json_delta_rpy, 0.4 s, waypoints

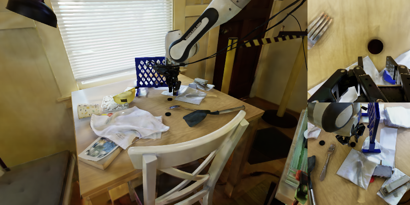R 686 48 53, 2 0 -100, 94 -33 2, 44. Camera 132 741 470, 64 -60 -48, -71 -70 -6

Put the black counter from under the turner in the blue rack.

{"arm": {"position": {"x": 9.7, "y": 8.9, "z": -35.7}, "rotation": {"roll": -0.2, "pitch": 1.3, "yaw": -2.6}}}
